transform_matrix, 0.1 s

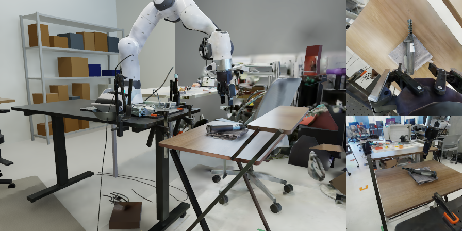R 629 15 160, 10 10 -99, 76 -65 0, 80. Camera 1121 -1170 320, -56 81 -17, 82 57 0
matrix: 0.645 0.758 0.096 0.629 0.751 -0.652 0.105 0.015 0.142 0.004 -0.990 0.160; gripper: 0.080

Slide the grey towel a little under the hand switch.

matrix: 0.664 0.743 0.087 0.620 0.736 -0.669 0.100 0.015 0.133 -0.002 -0.991 0.160
